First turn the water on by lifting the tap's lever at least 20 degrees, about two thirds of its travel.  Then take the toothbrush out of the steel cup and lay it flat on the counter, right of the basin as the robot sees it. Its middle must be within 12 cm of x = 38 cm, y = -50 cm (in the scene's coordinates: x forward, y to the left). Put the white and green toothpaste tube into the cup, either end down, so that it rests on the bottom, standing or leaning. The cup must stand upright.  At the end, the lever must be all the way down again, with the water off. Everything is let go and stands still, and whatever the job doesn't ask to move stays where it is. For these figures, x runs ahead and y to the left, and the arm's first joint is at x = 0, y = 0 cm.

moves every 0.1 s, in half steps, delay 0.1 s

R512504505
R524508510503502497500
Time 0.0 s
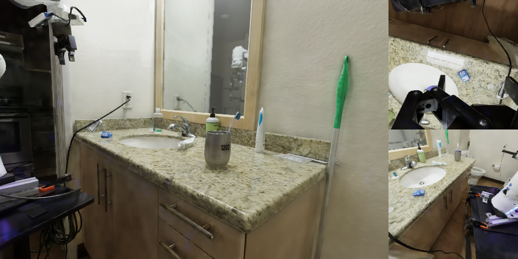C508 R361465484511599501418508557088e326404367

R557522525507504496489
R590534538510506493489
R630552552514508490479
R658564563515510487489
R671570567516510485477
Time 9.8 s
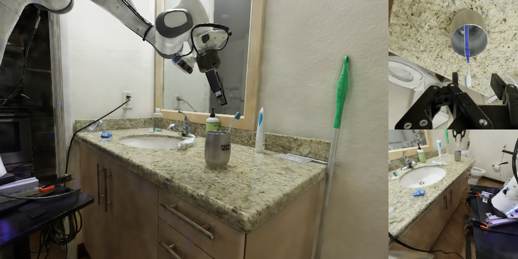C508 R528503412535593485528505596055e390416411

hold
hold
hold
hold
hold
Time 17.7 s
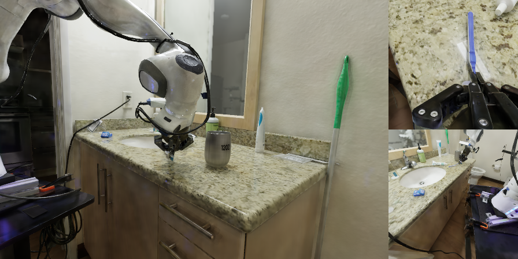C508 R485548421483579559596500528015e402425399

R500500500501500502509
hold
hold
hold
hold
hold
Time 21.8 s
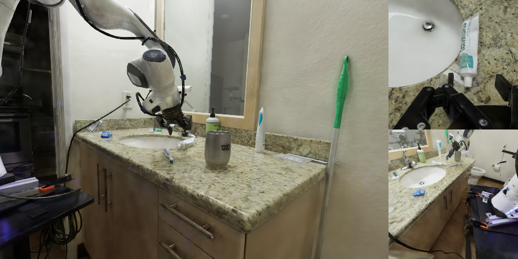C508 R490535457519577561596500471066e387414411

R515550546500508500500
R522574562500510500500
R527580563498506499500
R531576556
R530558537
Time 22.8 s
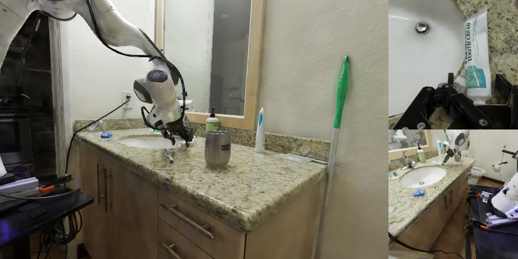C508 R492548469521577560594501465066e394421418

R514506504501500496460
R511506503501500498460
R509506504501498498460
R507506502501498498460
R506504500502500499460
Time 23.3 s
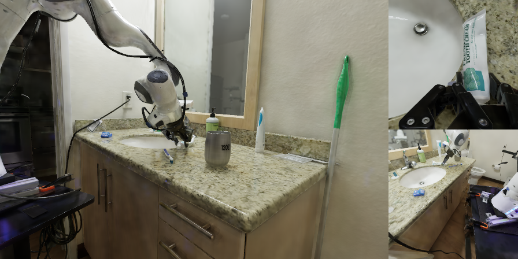C508 R493549469522577560594500466033e394422418

R503502497500500500466
R501502498500500500472
R499502498500500500472
R498502499500500500472
hold
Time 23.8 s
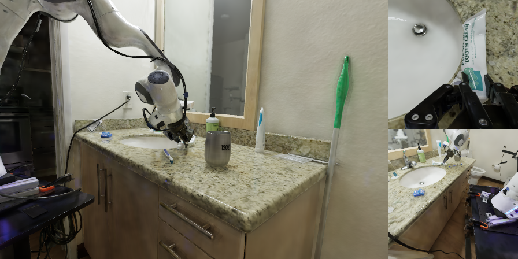C508 R494549469522576561594500466028e394421417

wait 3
R498490499
R498478499
R498444499
R498408499
R501358489492496500490
R503318480488494501490
R503298466477488500490
R499296454469484501490
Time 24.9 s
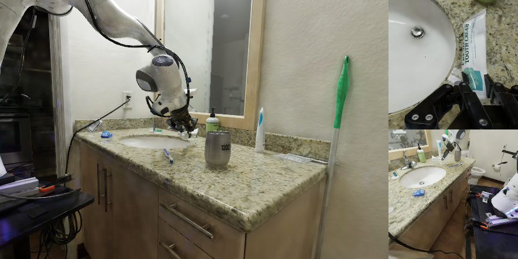C508 R499530467523580556595495469028e389416415

R504312436458478500490
R511332424448474500490
R522362410439472499490
R534386401432470497490
R540420395426468496490
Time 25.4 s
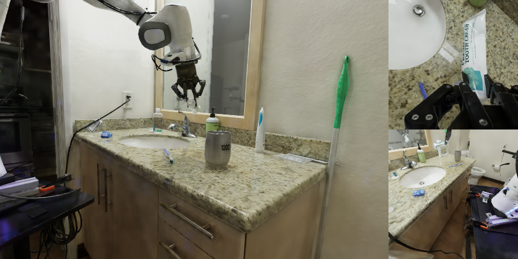C508 R504500452519593531598483492028e380409411

R546444393424468495490
R554464393422468496490
R560474391421466494490
R564474390419464492490
R563470388419464492490
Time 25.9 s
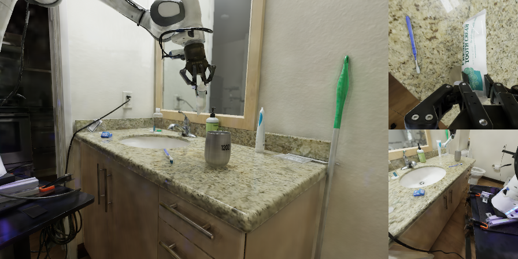C508 R513494433522597491595481524028e383412413

R561462387419464492490
R559458387419464492490
R554456397427466492490
R549456411435470492490
R537460435452478491490
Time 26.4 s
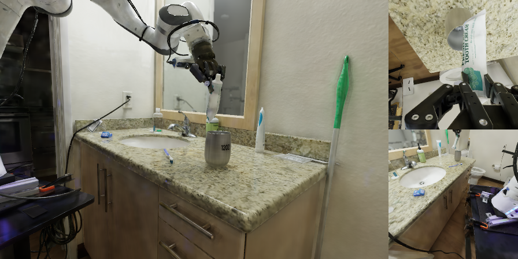C508 R524491414533583455586494551028e387416418

R528464452465484494490
R515468473477490494490
R508470483484494496490
R503472489489496497490
R500472492491498496490
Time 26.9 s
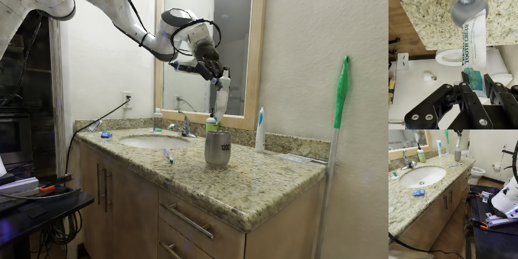C508 R527490409537577448582500557028e388417419

R500474492493498496490
R500474492493498496490
R500478494494500495490
R497484497
R498490499
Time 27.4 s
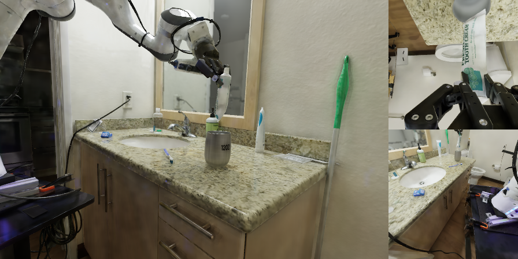C508 R528487408538574445581501558028e388417420

R496494499
R496496499
R496498499
R494500500
R494502500
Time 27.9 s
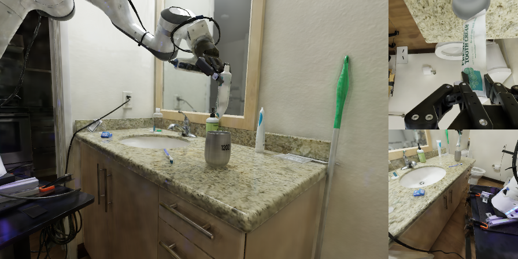C508 R528486408539574445582500558028e387417420

R494504500
R494504500
R496504501
R496502501
hold
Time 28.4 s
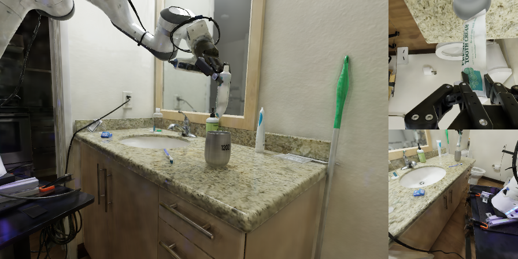C508 R527487407539574445582500558028e387416420

hold
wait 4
R504512499
R505524496
R508542493
R514554490
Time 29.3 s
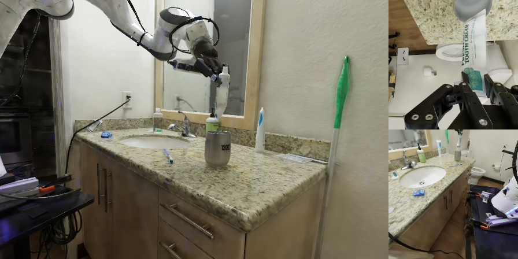C508 R527489408538575445582500558028e387416420

R516566491
R518572491
R519588493
R519602494
R517608495
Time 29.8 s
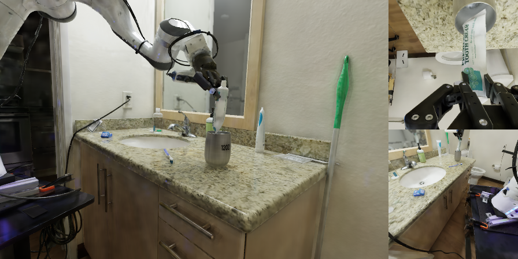C508 R526501407538575446582500558028e389419421

R519608494
R519592493
R519576493
R520552490
R520536490
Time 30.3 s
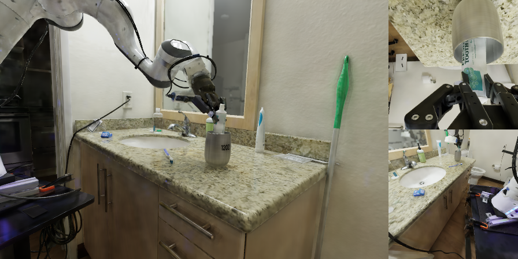C508 R526518408538575446582500558028e393423424

R520520490
R518512491
R518508491499500498535
R518506491499500498535
R518508491499500498535
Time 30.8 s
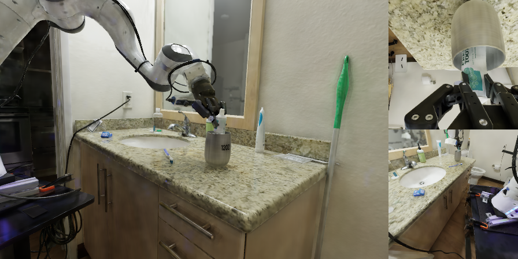C508 R526519408538575446582500558036e394424425

R518508491498500501527
R516508491498500501518
R515506496498500501508
R513504501
R509500504
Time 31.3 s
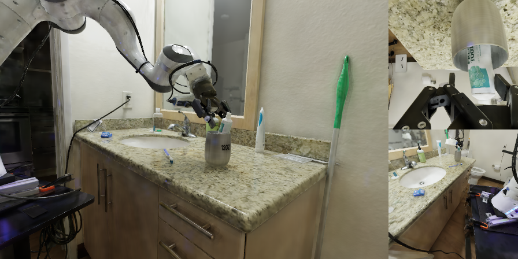C508 R528520406538574445582500557063e395425425

R505500503
hold
hold
R496498499
R496498499
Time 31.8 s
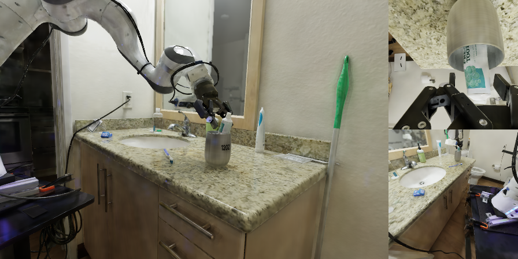C508 R529520407539574445581500558063e396426425

R496498499
R496500499
R494500500
R494500500
R494500500
R494500502
R496500501
R496498501
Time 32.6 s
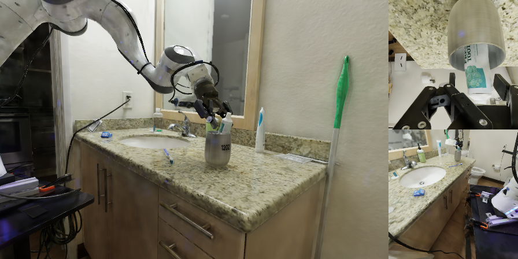C508 R529521407538574445582501558063e396426425

hold
hold
hold
hold
hold
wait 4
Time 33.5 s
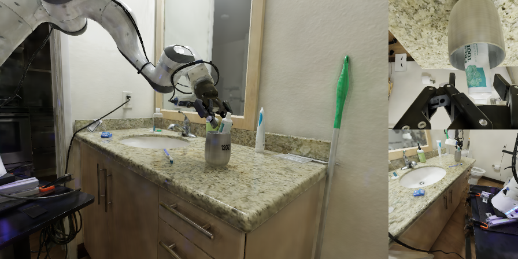C508 R528520407538574445582501558063e395425425

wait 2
R497490503
R493480506
R487446514
R483418521
R476394540500496500500
R471382552500492500500
R466402578500482500500
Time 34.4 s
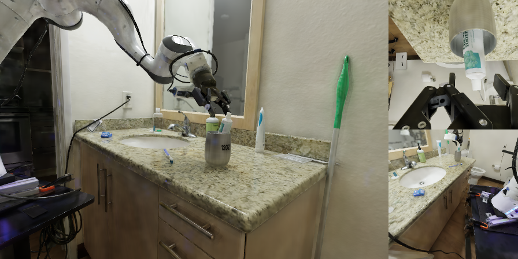C508 R526507412539575446581501559063e390421424

R463426596500472500500
R458464622499460502500
R453492639497450503500
R451506654497442503494
R453512661499438502494
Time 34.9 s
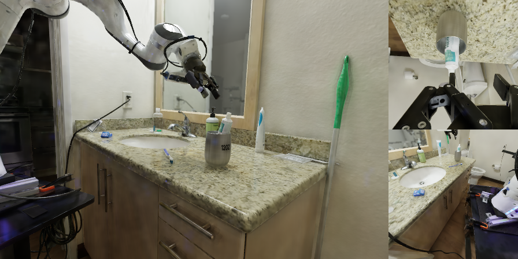C508 R519497436548576457565502576062e382414423

R453512661501436502487
R455510661501436502492
R457508660501436502486
R457508660501436502493
R459510660500436500485
